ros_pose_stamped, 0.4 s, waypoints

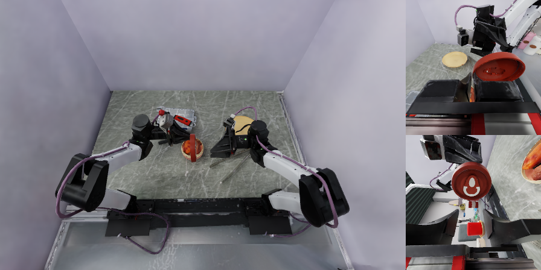R 182 -55 225, -3 100 -6, 16 -6 -99, 64. L 260 39 218, 3 -100 3, -100 -3 5, 4. Camera -122 8 857, 52 -3 -85, -2 -100 2
right_pose: {position: {x: 0.1823, y: -0.0545, z: 0.2246}, orientation: {x: -0.725, y: -0.067, z: -0.045, w: 0.684}}
right_gripper: {position: 0.0642}
left_pose: {position: {x: 0.2600, y: 0.0392, z: 0.2184}, orientation: {x: 0.513, y: -0.473, z: 0.503, w: 0.511}}
left_gripper: {position: 0.0036}

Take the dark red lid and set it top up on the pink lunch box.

right_pose: {position: {x: 0.1819, y: -0.0546, z: 0.2238}, orientation: {x: -0.725, y: -0.067, z: -0.043, w: 0.684}}
right_gripper: {position: 0.0643}
left_pose: {position: {x: 0.2618, y: 0.0377, z: 0.2284}, orientation: {x: 0.501, y: -0.472, z: 0.520, w: 0.506}}
left_gripper: {position: 0.0000}
